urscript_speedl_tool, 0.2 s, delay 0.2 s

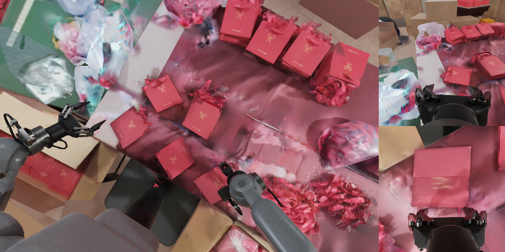R 176 942 -130, 3 100 1, -58 0 82, 89. L -334 733 120, 60 59 55, 67 1 -74, 89. Camera 951, 0 100 9, 100 0 0

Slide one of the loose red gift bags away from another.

speedl(in_tool([0.075, 0.038, -0.003, -0.03, -0.18, -0.70]), a=5) # right
rq_move(0) # right
speedl(in_tool([0.000, 0.000, 0.000, 0.00, 0.00, 0.00]), a=5) # left
rq_move(0) # left
